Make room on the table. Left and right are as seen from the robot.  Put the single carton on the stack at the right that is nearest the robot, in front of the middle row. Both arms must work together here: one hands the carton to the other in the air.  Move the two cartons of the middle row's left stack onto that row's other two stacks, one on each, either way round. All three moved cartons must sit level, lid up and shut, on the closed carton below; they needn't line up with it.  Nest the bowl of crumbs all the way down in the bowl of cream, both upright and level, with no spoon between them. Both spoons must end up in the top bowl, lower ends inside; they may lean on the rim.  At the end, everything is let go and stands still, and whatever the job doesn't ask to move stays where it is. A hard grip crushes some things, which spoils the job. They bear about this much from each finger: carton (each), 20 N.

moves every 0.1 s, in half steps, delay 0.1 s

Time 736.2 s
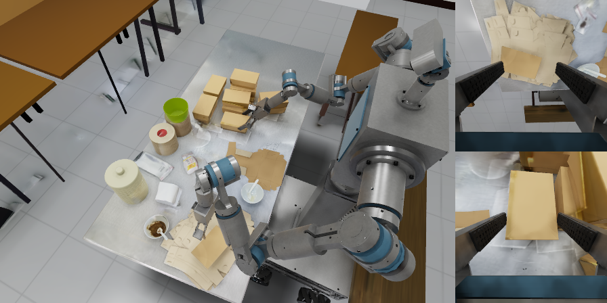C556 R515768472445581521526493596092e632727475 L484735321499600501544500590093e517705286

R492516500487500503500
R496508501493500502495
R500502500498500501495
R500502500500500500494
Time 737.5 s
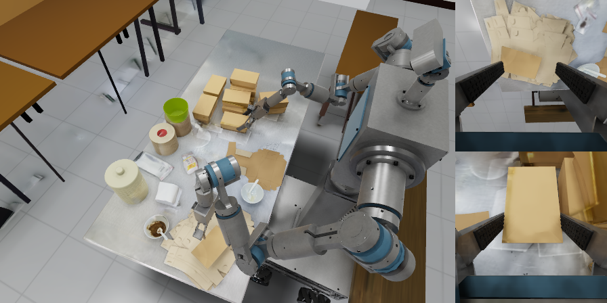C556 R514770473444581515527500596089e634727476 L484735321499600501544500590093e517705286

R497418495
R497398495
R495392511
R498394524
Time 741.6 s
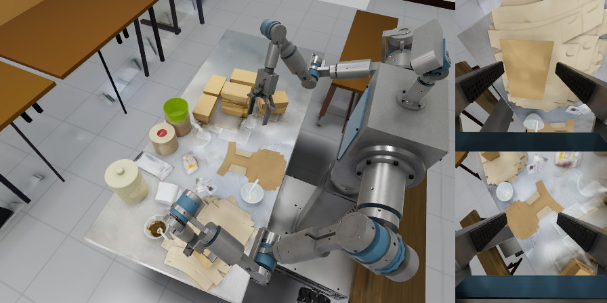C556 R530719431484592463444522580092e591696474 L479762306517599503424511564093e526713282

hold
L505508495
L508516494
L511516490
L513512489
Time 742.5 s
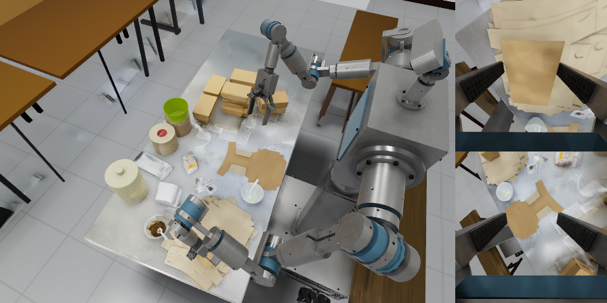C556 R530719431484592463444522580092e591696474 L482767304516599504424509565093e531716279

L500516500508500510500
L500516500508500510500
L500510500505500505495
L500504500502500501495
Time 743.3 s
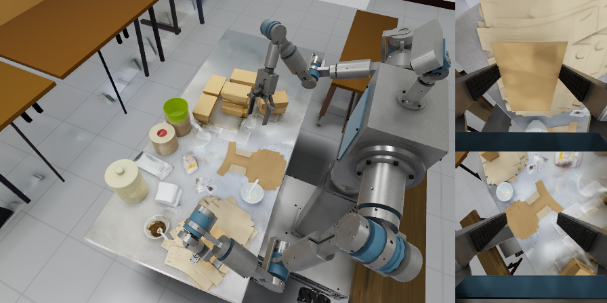C556 R530719431484592463444522580092e591696474 L482771304509599510424500565089e536720276

L500500500500500500506
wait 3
L500474500
L500446500
L502420509
L504402518
L514412549500504500500
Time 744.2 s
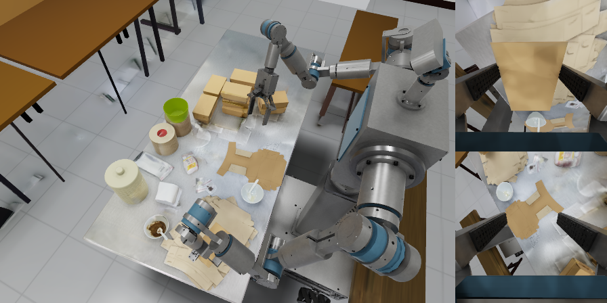C556 R530719431484592463444522580092e591696474 L482758305509599510424501565089e531717280

L525426577500506500500
Re498504485 L533454600502508501500
Re498504483 L538478614502508501500
L543488619500508500500
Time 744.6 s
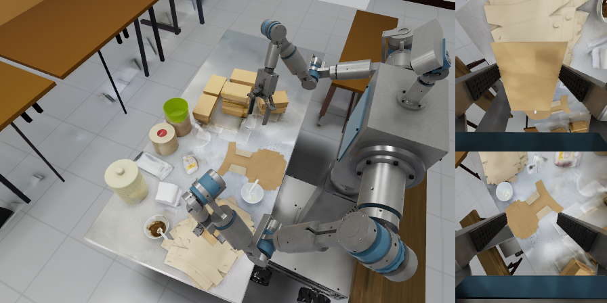C556 R530719431484592463444522580092e591696473 L488745323510599510427500568089e526712294

L541492617500510500500e506492562
L543492617500510500500e504488555
L543490617500510500500
L543490619500508500500
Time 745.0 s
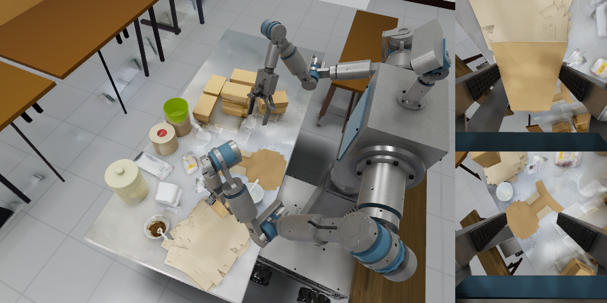C556 R530719431484592463444522580092e591697472 L497743348510599509431501572089e528710309

L541490619500508500500
L541490619502508501500e492468545
L541490619502508501500e485464540
R502510492501500502500e505512481 L541490617500510500500
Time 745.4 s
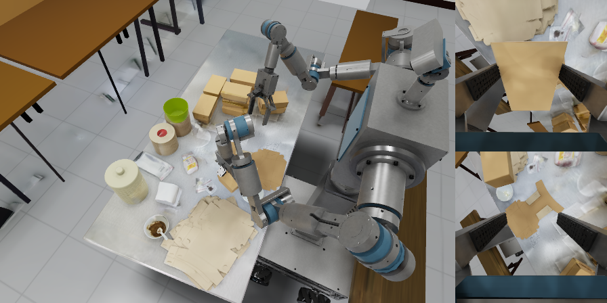C556 R530719431484592463444522580092e591697472 L506741374511599509435500576089e529704322

R507520483503500503500e511520476 L543488617500508500500
R508526477505500503500 L541488617500508500500e494444554
R509530475505500503500 L541490617500508500500e487436548
R507524481 L530490589502506501500
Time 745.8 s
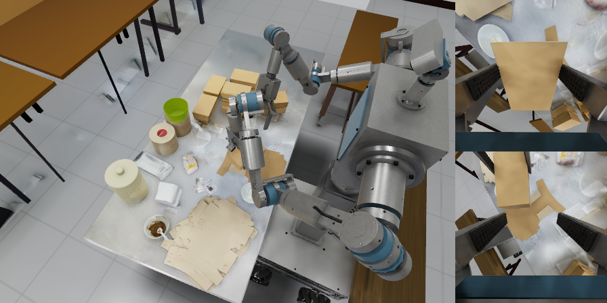C556 R532723428482592466443519580092e593701468 L515739400511599508440501580089e529694334

R505516489504500501500 L522492566
R502512492 L510496534e473462501
R502508492 L502498507e472476488
R501504496
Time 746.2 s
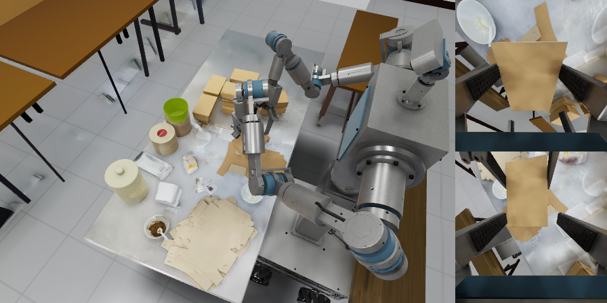C556 R533727425482593468443516580092e594703466 L520738411512599508441500581089e526685338

hold
hold
hold
R503508495501498502500
R507514489
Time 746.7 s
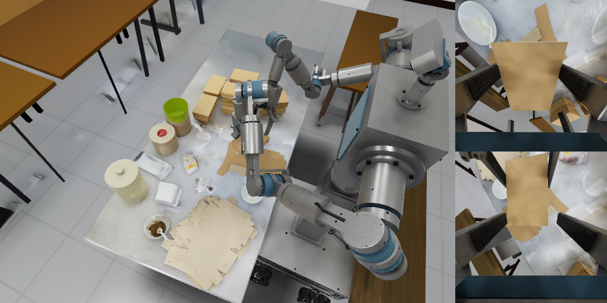C556 R533727425481593468443516580092e595704466 L519738411511599508442500581089e524685337

R507516489502498501500
R505514489
R506514487501498502500
R506516487503498503500
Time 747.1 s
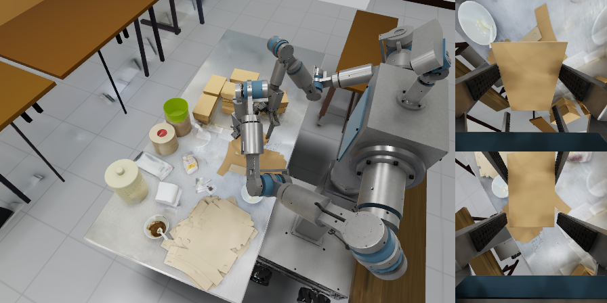C556 R534731422481593469441514580092e597706465 L519738411511599508441500581089e524685337

R499518489505498503500
R492518492505500503500
R488518491507500506500
R486520490510500509500
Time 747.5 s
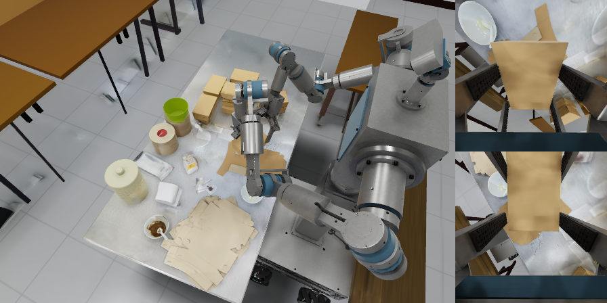C556 R533735420478594473441509580092e599708463 L519738411511599508441500581089e524685337

R488520493511500507500
R488518493511500507500
R493510496505500503495
R498502499500500500495
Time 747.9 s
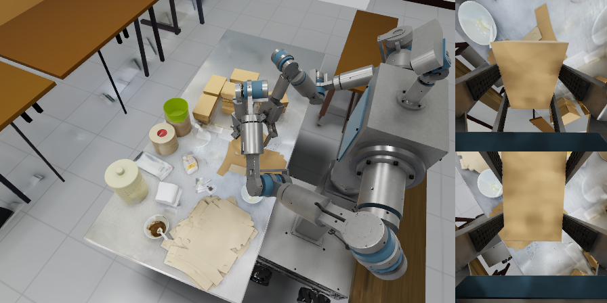C556 R531738419473594480440500580092e600710462 L519738411511599508441500581089e524685337

R498500499500500500494
hold
hold
hold
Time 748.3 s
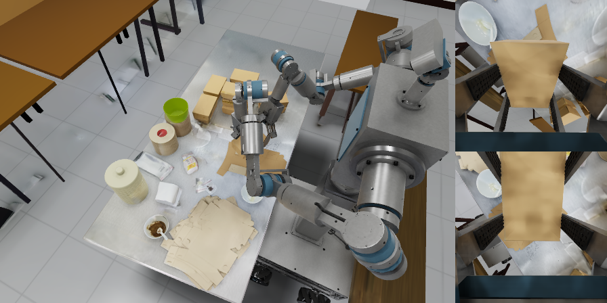C556 R530738419473594480441500581089e600710462 L519738411511599508441500581088e524685337

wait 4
R500500500500500500495 L500500500500502500514
R500500500500500500507 L502500501500502500505
hold
hold
hold
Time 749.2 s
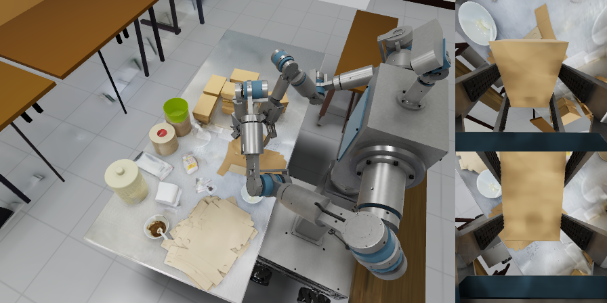C556 R530738419473594480441500581088e600710462 L519738411511599508442500581091e524684337

hold
L499482498
L495462497
L493446494500506500500e468452496
L494440492500510500500e461442490
R512500526500504500500 L496458484501532502500
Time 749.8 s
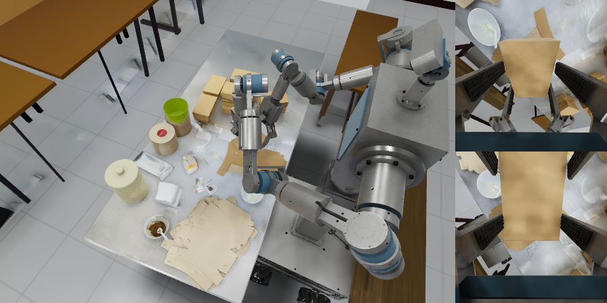C556 R530738418473594480441500580088e600710463 L519729410512599508444500583091e521679337

R524498550500508500500 L502476478503552503500
R536498584501516498500 L507490475503554503500
R548498608501520498500 L509500475501554502500e475482477
R552498617501522496500 L508504477501554502500e475480479
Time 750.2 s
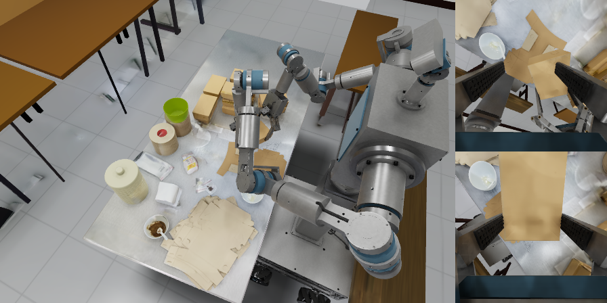C556 R536738432472594482447500585088e604712469 L520725406512599506479497598091e516674335

R552498617501522496500 L506504479503554503500
R552498617501522498500 L508506479503554503500
R551498619501522498500e550500577 L508508477503554503500
R553498620501522496500e553494580 L508508477501554502500
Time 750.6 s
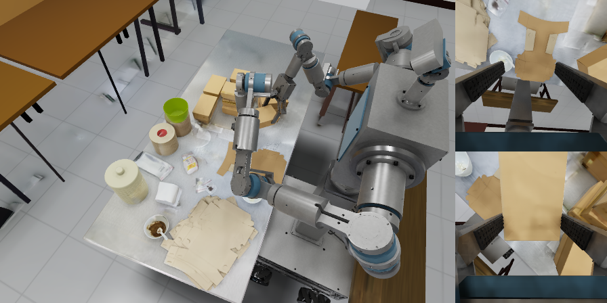C556 R547737457471595487461501592088e614715482 L521726401512599503523495597091e512671331

R553498620503520497500 L508506477501554502500
R552496617501522498500 L508506477504556501500
R553496618501522498500 L508508477503556503500e503518495
R553498618501522496500 L508508477503554503500e507522498
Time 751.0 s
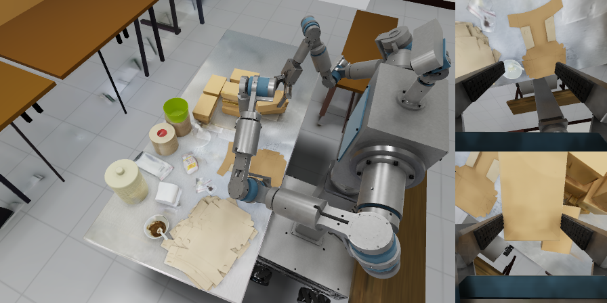C556 R559736482471595492477501597088e626714496 L523727396510599500562494578091e511672328

R552502615501522496500e572480565 L510508478501554502500
R534526575502514499500e575494543 L508506479501554502500
R519548538502506501500 L508506479503554503500
R510540517 L508508477503554503500e504522493
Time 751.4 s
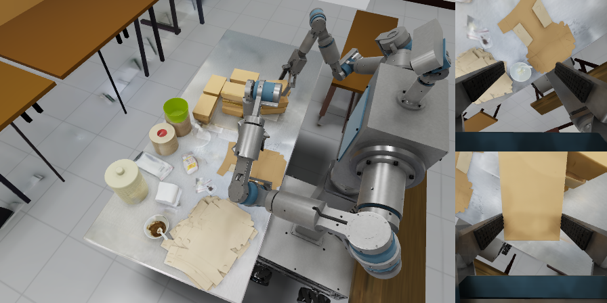C556 R567740502472596497489500599088e639712506 L525729392508600498589494544091e511675327

R503528505 L508508477501554502500e507526496
R500514500 L510508480501554502500
L508508477503556503500
L506506477503554503500
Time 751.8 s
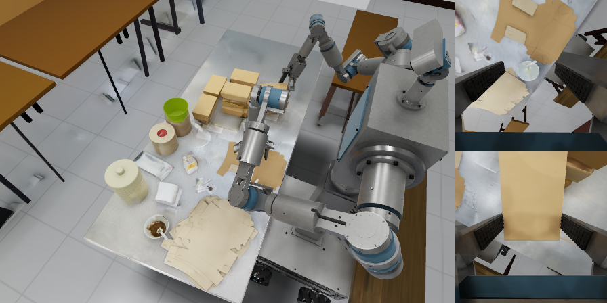C556 R568745503472596497490500599088e645714505 L526730387504600497600496502091e511678325

L508506479503554503500e506526491
L508508479504554501500e512534493
L510510478502554501500
L508508477501554502500
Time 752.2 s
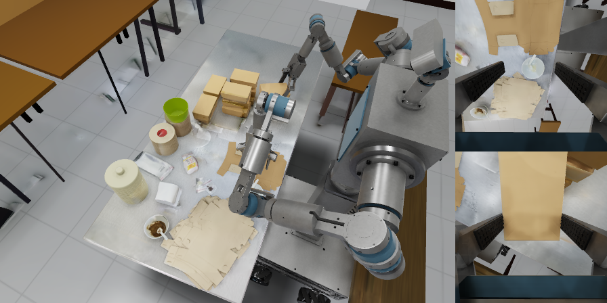C556 R568745503472596497490500599088e645714505 L528732383502600499591498459091e511682321

L508506479503552503500
L507504483501538502500e514530495
L503504488501528502500e522536504
L505504495502514501500
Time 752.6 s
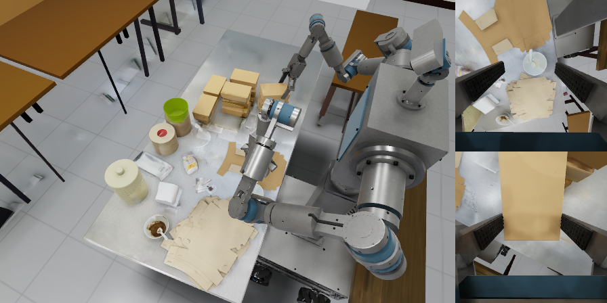C556 R568745503472596497490500599088e645714505 L530733379500600500572500430091e511685319

hold
hold
hold
R500500500500500500514 L501518502500498500487
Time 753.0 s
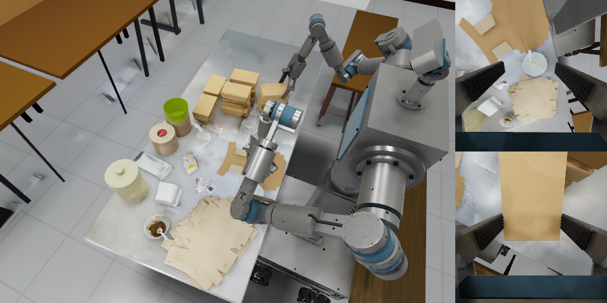C556 R568745503472596497490500599088e645714505 L530733378500600500569501428091e513688319

R500500500498500499506 L506538508500496500487
R506480502500500500505 L511558511498494499466e533548501
R510462501 L513572514498494499475e543562501
R516444502 L513572512501494498471
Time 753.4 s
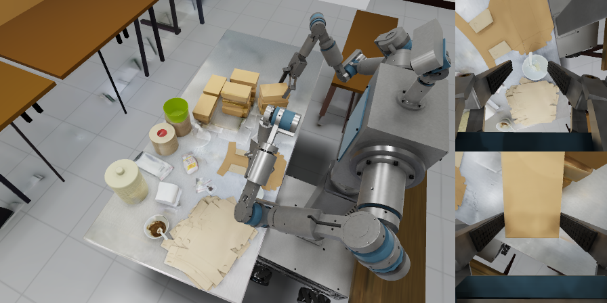C556 R569742503472596497489500599092e644713506 L531742380499600500572500431061e516694318

R524432502 L510568509501494498486
R552426499 L505554505500498500492e535544493
R580424494e503460542 L502542501e538544496
R572442494e515462543 L504524499
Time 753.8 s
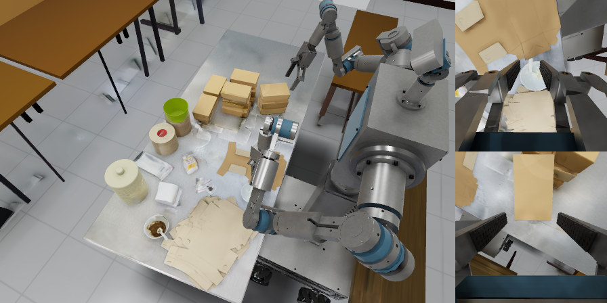C556 R578728502472596497490500599092e639708510 L532755382499600500574500432039e522702316

R559460497 L502506501
R528480497 Le515510506
R504494499e506492510 Le515510504
R500498500e506494508
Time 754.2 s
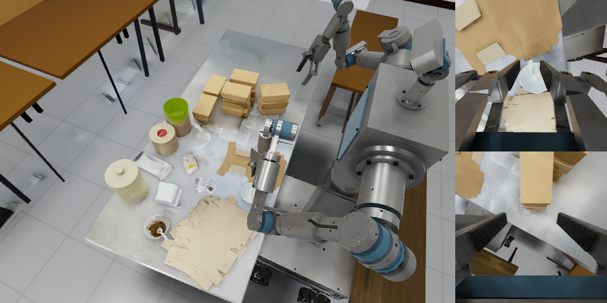C556 R588720502472596497489500599092e641703515 L533757382500600500574500433039e525706316

hold
hold
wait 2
L498512499500500500495
L496522499500500500495
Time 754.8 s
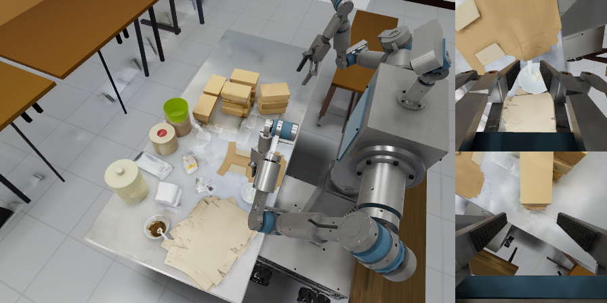C556 R588720502472596497490500599092e642703516 L533758382500600500574500433038e526706316

L499526498500500500492
L498526499500500500492e528526495
L500524500500500500492e535528501
L502522499500498500492
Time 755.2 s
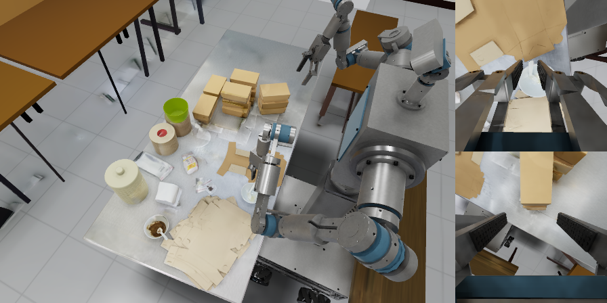C556 R588720502472596497490500599092e642703516 L532763382499600500574501432028e529709315

L500512500500500500492
L500504500500500500492
L500500500500500500492
L500500500500500500492
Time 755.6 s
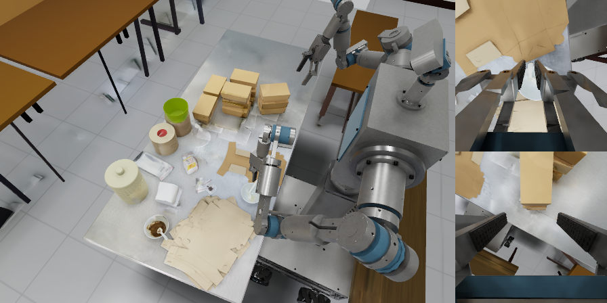C556 R588720502472596497490500599092e642703516 L532765382500600500574500433017e531711315

L500500500500500500493
L500500500500500500495
L500500500500500500495
L500500500500500500495
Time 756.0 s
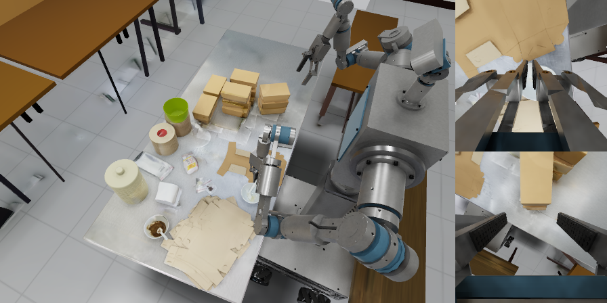C556 R588720502472596497490500599092e642703516 L532765382500600500574500433008e531711314

L500500500500500500495
L500500500500500500506
hold
hold
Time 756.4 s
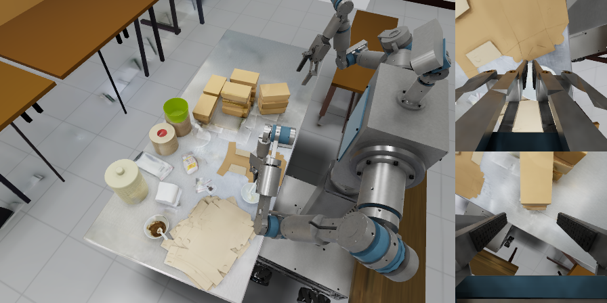C556 R588720502472596497490500599092e642703516 L532765382500600500574500433008e531711315

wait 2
L502474501
L500448500
L490426497
L480412497500496500500
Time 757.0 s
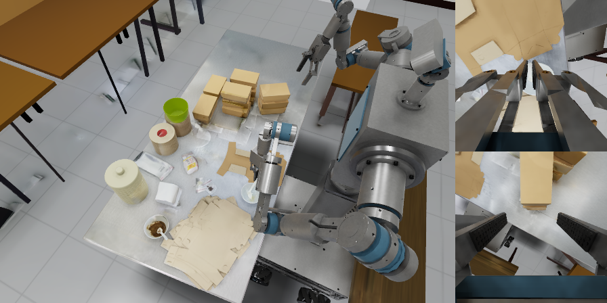C556 R588720502472596497490500599092e642703516 L532758381500600500574500433008e530709317

L442434485501488502500
L408462471501482504500
L390484462498478506500
L382498460498476506500
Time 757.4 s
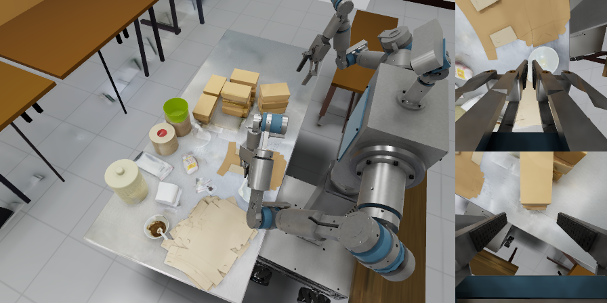C556 R588720502472596497490500599092e642703516 L518746377498600500581502441008e524703317

L382502460500476506500
L382502460500476506500
L380502460498476506500e459468458
L380502460498476506500e462464463
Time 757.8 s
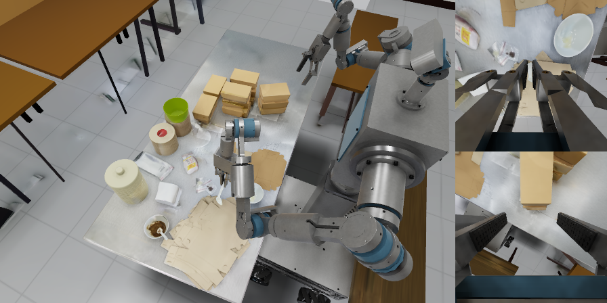C556 R588720502472596497490500599092e642703516 L493747369494600499590505456008e516698308

L380500460500476506500
L384500463500476506500
L382502460498476506500
L382500460500476506500
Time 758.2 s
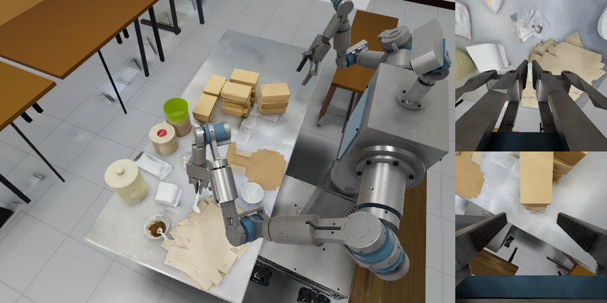C556 R588720502472596497490500599092e642703516 L467748360490599496596509473008e508691303

L382498460500476506500
L382500462500476506500
L386504463500478506500
L389508464500478506500
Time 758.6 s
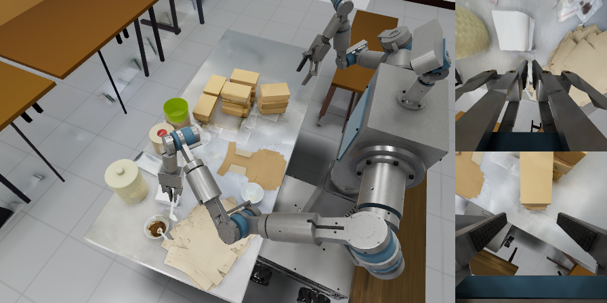C556 R588720502472596497490500599092e642703516 L441749351487599494599513491008e503681302

L424532476499484504500
L456552488499492502500
L480556497
L494554498
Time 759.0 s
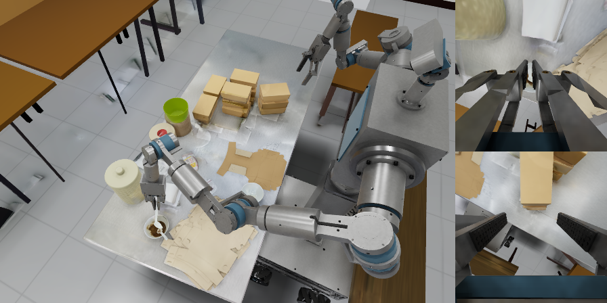C556 R588720502472596497490500599092e642703516 L427757346485599492599515501008e501673306

L500544500
L500530500
L502514499
hold
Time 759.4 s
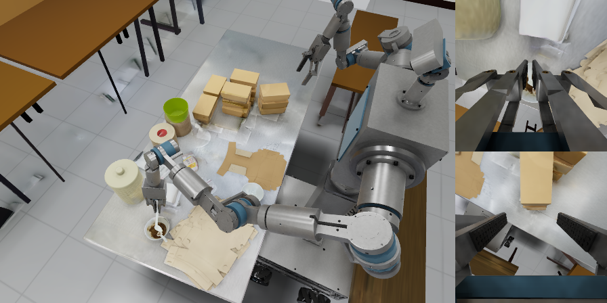C556 R588720502472596497490500599092e642703516 L426764347484598493599516501008e502675308

hold
hold
hold
L500500500500500500520
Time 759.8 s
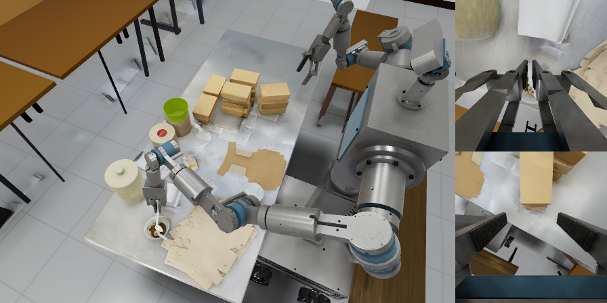C556 R588720502472596497490500599092e642703516 L426764347484598493599516501008e502675308

L500500500500500500520
L500500500500500500514
hold
hold
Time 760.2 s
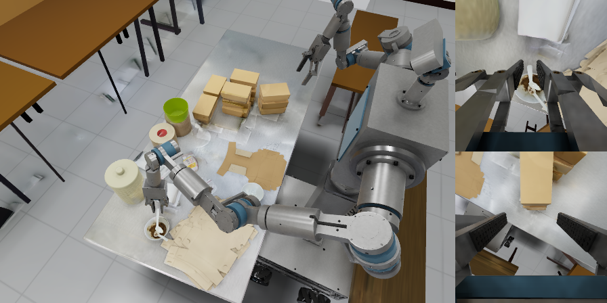C556 R588720502472596497490500599092e642703516 L426764347484598493599516501026e502675307

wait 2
L504480501500500500506
L505460503500500500506
L510448501499498502510
L517440498501494504508
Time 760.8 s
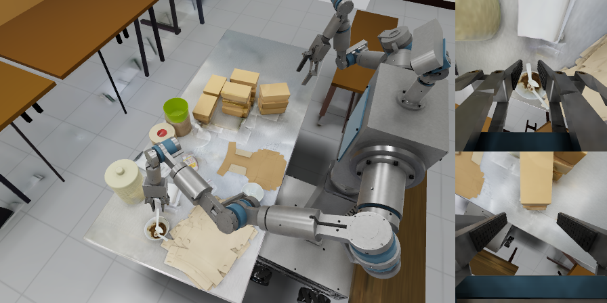C556 R588720502472596497490500599092e642703516 L427759347484598492599516501031e503676305

L537464479503482513506
L554490461503468521500
L564512447500466523500
L562514452502468523500
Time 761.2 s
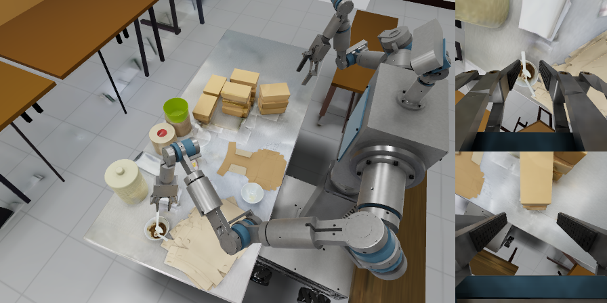C556 R588720502472596497490500599092e642703516 L436752343474596491594528519037e506689295

L535530462500478515500
L510540478500490508500
L501522490
L501506496
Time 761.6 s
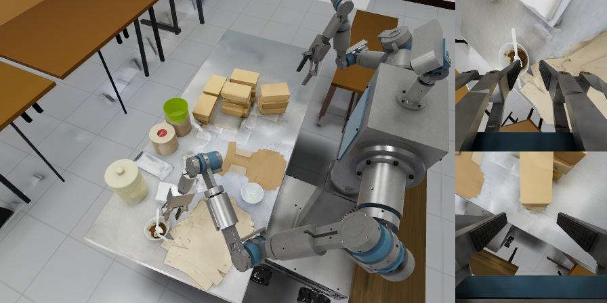C556 R588720502472596497490500599092e642703516 L443758336466593487587536532037e513701287

hold
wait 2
L489514495500500500495
L480530489501500498495
L482534489499500498492
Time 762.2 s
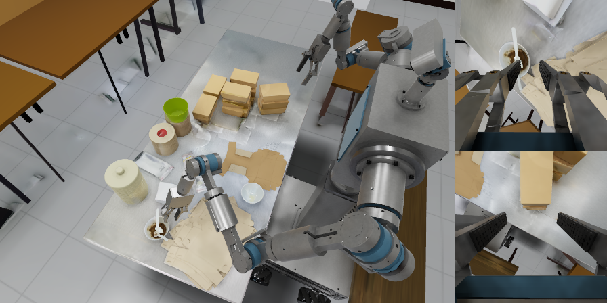C556 R588720502472596497490500599092e642703516 L441760335465593488587537533035e513702287

L486530492500500500492
L489528495500500500492
L493526496500500500492
L496514499500500500492
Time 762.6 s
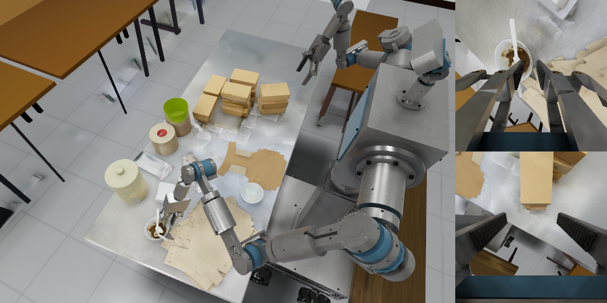C556 R588720502472596497490500599092e642703516 L438766333466593487587536533024e514702286

L500504500500500500492
L500500500500500500492
L500500500500500500493
L500500500500500500494
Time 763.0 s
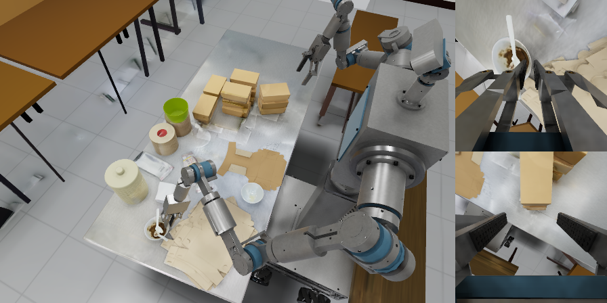C556 R588720502472596497490500599092e642703516 L438768333466593487587536533013e514702286

L500500500500500500495
L500500500500500500495
L500500500500500500495
hold
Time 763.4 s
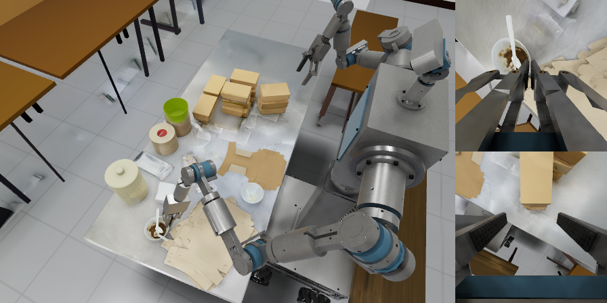C556 R588720502472596497490500599092e642703516 L438768333466593487587536533003e514702286

hold
hold
L500500500500500500506
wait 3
L500476500
L500454500
L505438503500498500500
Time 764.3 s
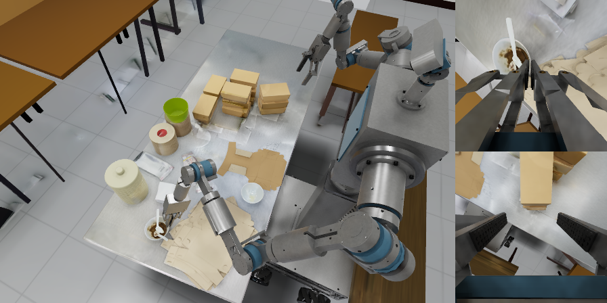C556 R588720502472596497490500599092e642703516 L438765333466593487587536533003e514702286

L512430507500496500500
L541444523499486502500
L569464537499478502500
L585484545500476500500
